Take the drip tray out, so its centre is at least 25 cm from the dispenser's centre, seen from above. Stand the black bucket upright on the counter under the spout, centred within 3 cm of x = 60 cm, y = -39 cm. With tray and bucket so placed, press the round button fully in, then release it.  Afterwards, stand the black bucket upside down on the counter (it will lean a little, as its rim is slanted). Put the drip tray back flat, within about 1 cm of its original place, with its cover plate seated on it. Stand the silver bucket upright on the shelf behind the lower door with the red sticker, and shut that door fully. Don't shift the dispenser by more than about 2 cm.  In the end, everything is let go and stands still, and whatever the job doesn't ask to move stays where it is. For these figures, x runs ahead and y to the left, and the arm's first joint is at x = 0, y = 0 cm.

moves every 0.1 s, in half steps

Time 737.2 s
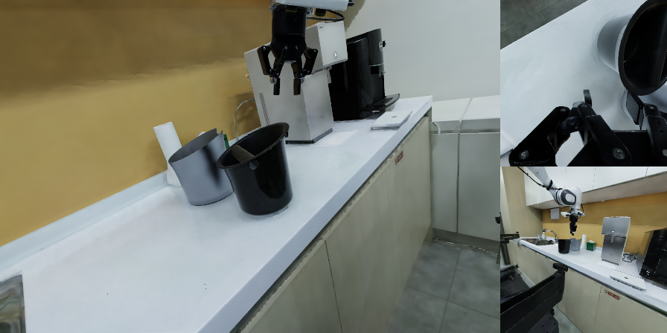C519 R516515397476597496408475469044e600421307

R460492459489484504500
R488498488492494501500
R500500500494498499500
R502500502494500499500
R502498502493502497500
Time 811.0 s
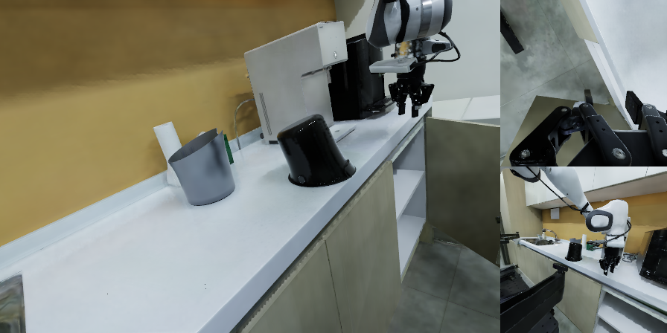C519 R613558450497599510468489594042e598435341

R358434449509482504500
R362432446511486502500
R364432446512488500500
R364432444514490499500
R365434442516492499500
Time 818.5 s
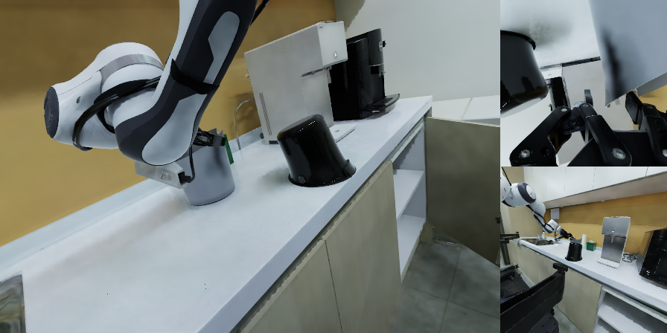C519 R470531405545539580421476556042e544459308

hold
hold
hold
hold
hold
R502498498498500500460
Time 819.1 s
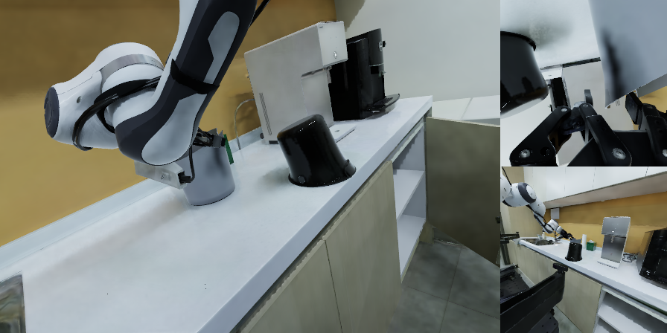C519 R470531405544540580421476556041e544459309

R502498498498500500460
R502498500498500500460
R502498500500500500470
R502498500500500500480
R502500498500500500490
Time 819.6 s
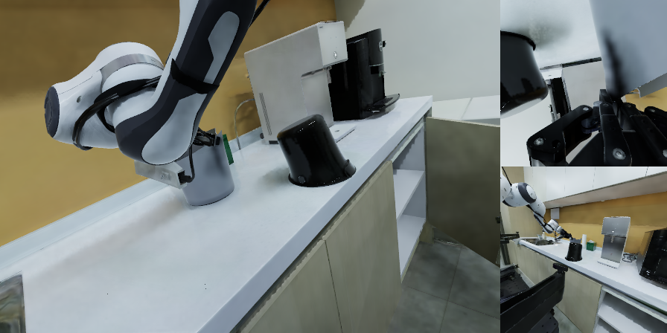C519 R470531405544540580421476556006e544459309

R502500498498500500495
R502500498500500500495
R502500498500500500495
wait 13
R525464479497504496495
R546428463495506495495
R562420442490512492495
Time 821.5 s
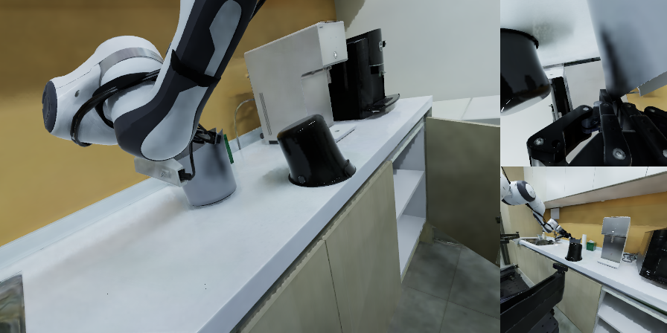C519 R472529402545541579421477557005e546456308

R574422427488516488495
R576434419485520486495
R562452438490516488495
R558458438489516486495
R558458438489518486495
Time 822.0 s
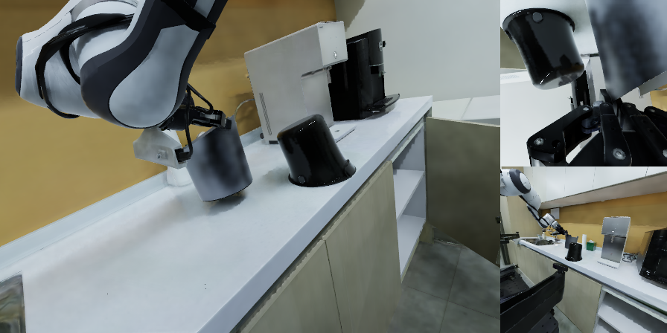C519 R483521389554543572425486565005e552448304

R560454430487520484495
R548456442489516486495
R548452440489516486495
R553452437489516486495
R560450430487520484495
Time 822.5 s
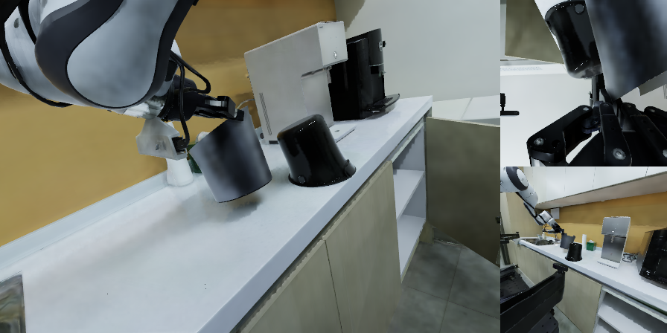C519 R492517377564544563431496573005e554444302

R548456442489516486495
R552456442487516486495
R556456439487518486495
R567456433485520484495
R555460445487516486495
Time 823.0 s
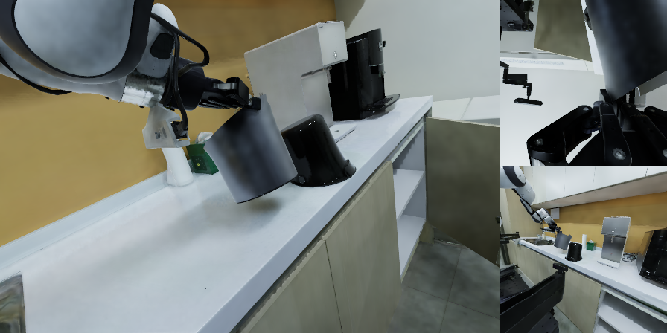C519 R500513367573543554438505579005e557441300

R557460445488516488495
R563460444488516488495
R574460438485518486495
R560464450488516488495
R564464451488516490495
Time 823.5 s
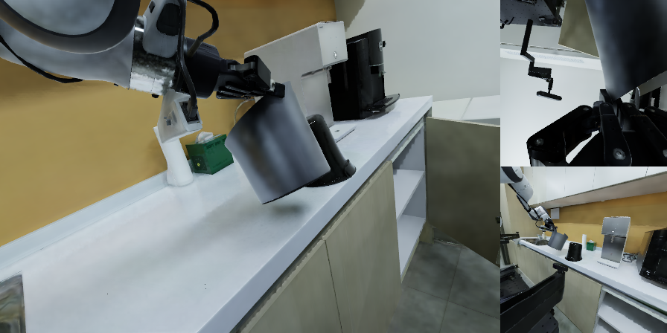C519 R512509356580541543447516583005e562437299

R571466452488518490495
R582466446486522488495
R569468455490518490495
R575468466490522492495
R583470476490528492495
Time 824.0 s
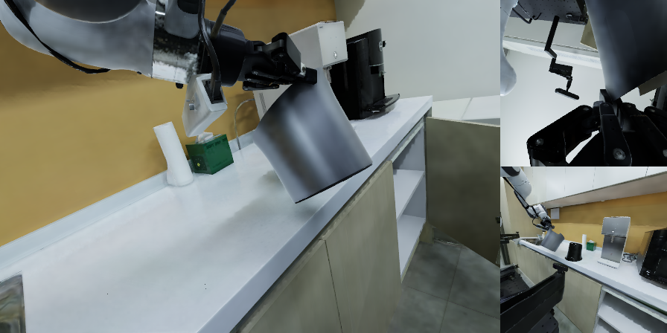C519 R524507348586539532456526586005e568433299

R596472480488532490495
R577474490490528492495
R578476504491530494495
R580476514491534494495
R589478520488538492495
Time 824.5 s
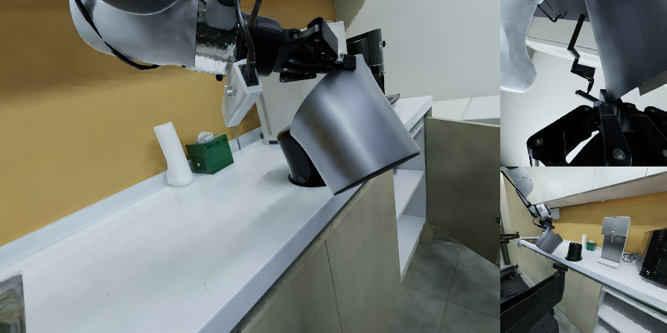C519 R537506348591536518469533589005e573430302

R591478532486540492495
R590480538486538492495
R585480543486536492495
R563478531487528494495
R557478534487524496495
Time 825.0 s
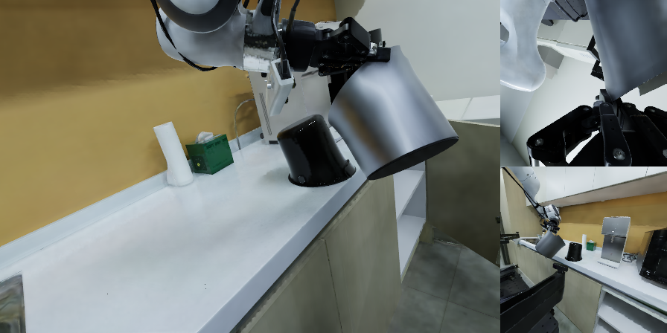C519 R554506356594533497490539592005e577428307

R554480541487522498495
R560480550488522500495
R549482546490518500495
R549484556492514503495
R549488564495510505495
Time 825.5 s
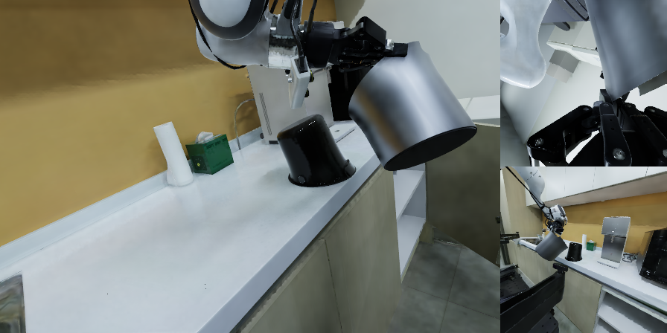C519 R565507363594531483502543590005e579428311

R553488576497508505495
R543486567497506505495
R544486573
R543486578499500506495
R547488587499498506495
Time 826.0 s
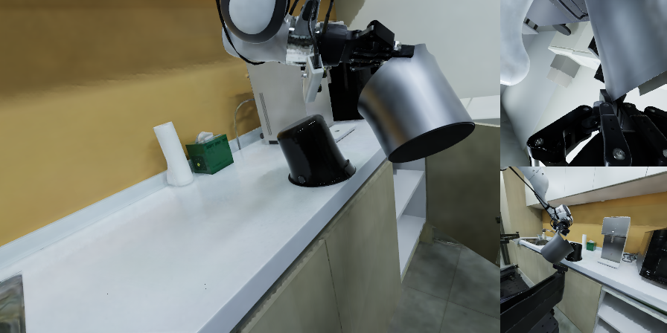C519 R575509375592534479504544590005e581428315

R538486574
R543486578499500504495
R544486581501500506495
R549488591
R541484580
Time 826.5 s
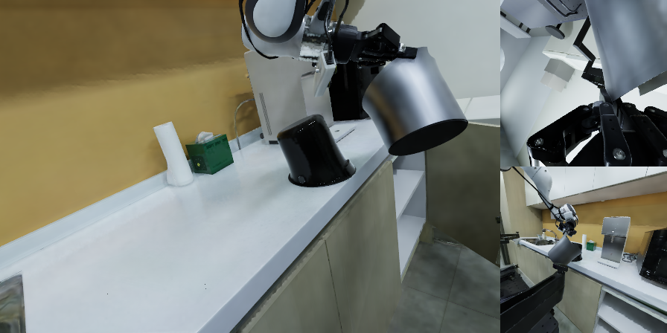C519 R583510386590538480502543590005e583428317

R544486581501498504495
R544488585501496504495
R550488594501494504495
R542486582
R546486583498494502495
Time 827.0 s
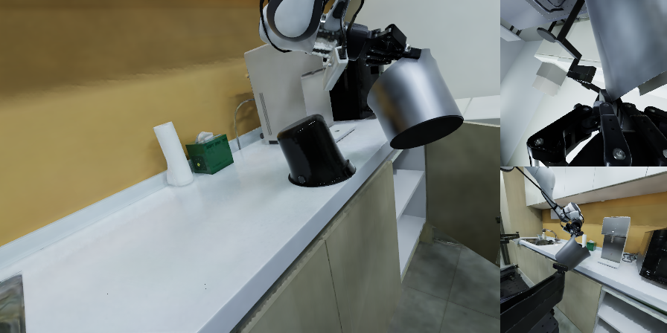C519 R593512398588543481499542591005e586428320

R547488589499492504495
R555488598499488506495
R546486585501490504495
R550484584501490504495
R553484586499488504495
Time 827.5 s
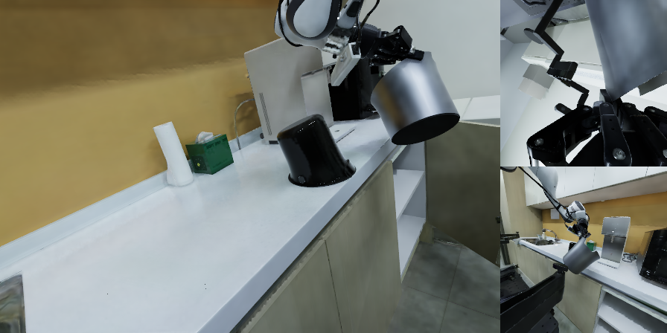C519 R602514410587548486491542590005e588428322

R560484595499484506495
R552482582499488504495
R556482583499486506495
R559480587499484508495
R564480594499482508495
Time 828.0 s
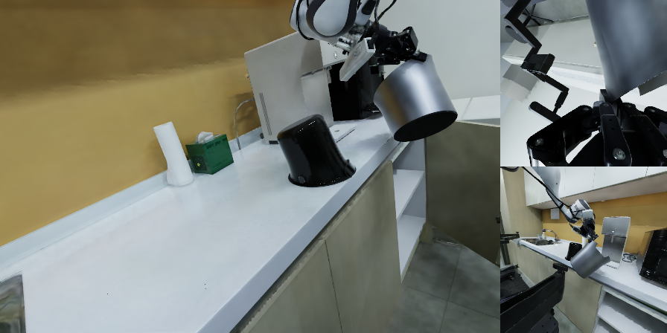C519 R611517421584554493481541589005e591428324

R558476581499484506495
R560474580499484508495
R562476584498480511495
R570476591498476513495
R561472578500480510495
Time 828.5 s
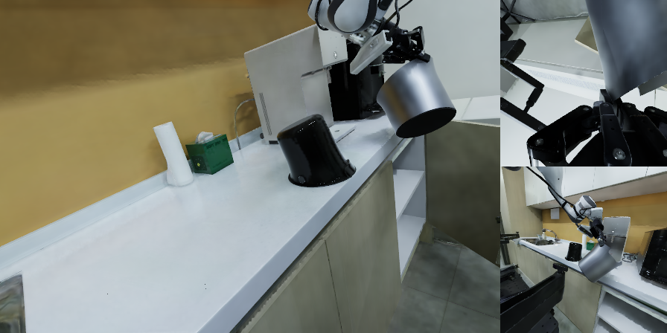C519 R621519433579562500468540586005e594428326

R565472577501478514495
R568472579499474518495
R565472575499472518495
R573472576500468524495
R577476575501464528495
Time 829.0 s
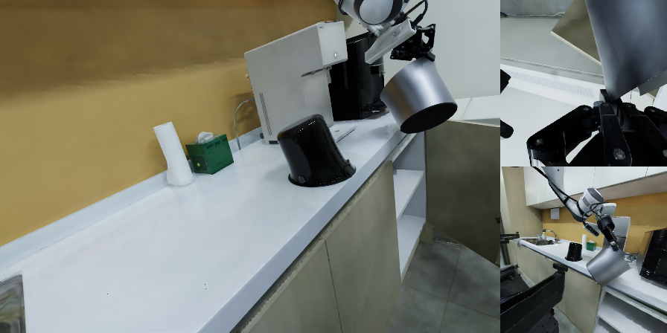C519 R632521445569571512450535579005e600427327

R576480569500460535495
R575482563501458536495
R567486555503458536495
R560488550505456536495
R548494540508454533495
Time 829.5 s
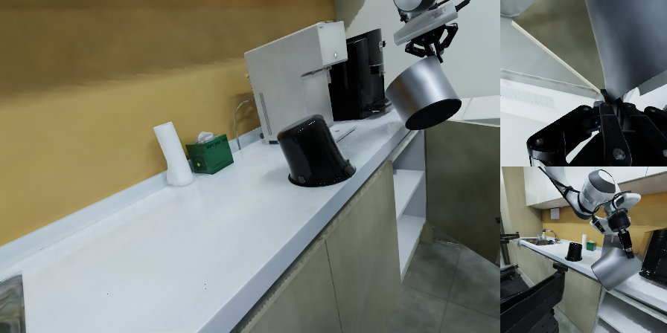C519 R643524452544586526425519563005e607425326

R541500533510454531495
R533504524511452528495
R526508520513452526495
R521508514515454524495
R517506513514456522495
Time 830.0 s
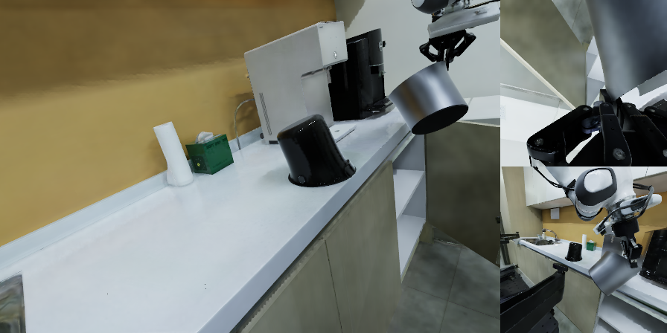C519 R646532453516591539409499540005e612425326

R515492516512468512495
R515488517512470510495
R514486520514472510495
R514488522514474512495
R517484523511482506495
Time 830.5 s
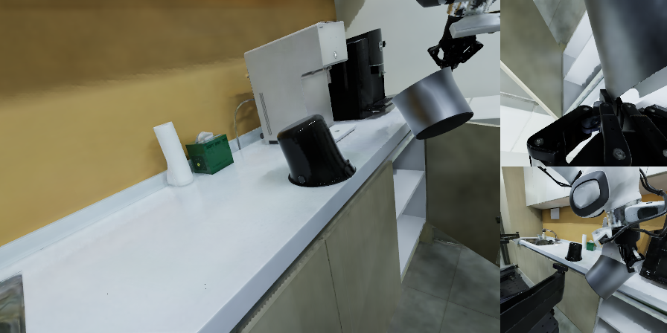C519 R646536451501590544404489525005e613425326

R519484525511482506495
R517488525510480508495
R515492528510476510495
R517496527508474513495
R516492532508480509495
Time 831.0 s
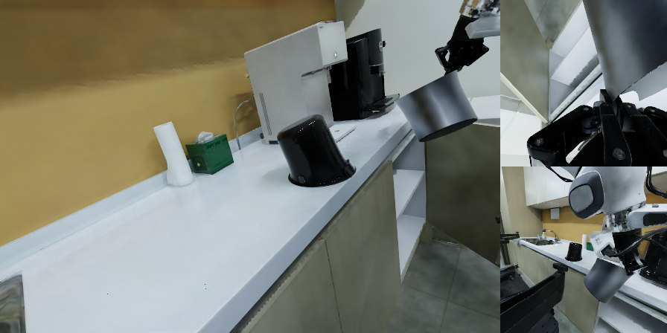C519 R647538449491588547402483512005e615425327

R515484538507488507495
R512480545507494503495
R510478545505496503495
R510478545505496503495
R512478545505496503495
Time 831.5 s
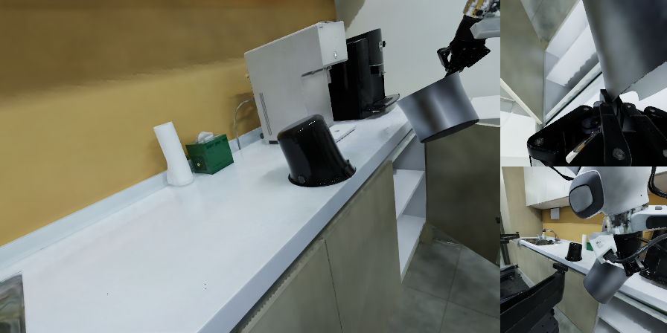C519 R647539449488587547402481509005e616426327

R516478542504498501495
R513478536
R507480529
R501484518
R499490508
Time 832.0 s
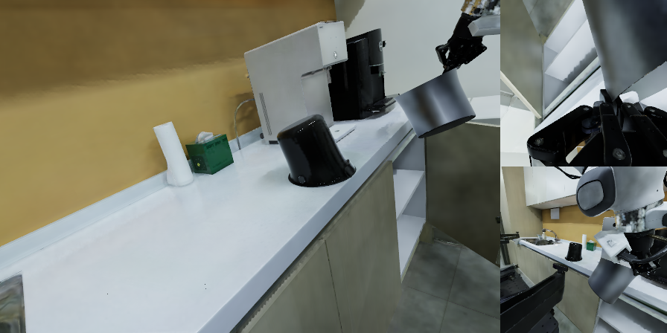C519 R649536455487587548402481508005e616427330

R498496500
R499498494
R499500494
R499500494
R513526495500498500495
R529552495500496500495
R544576496500494498495
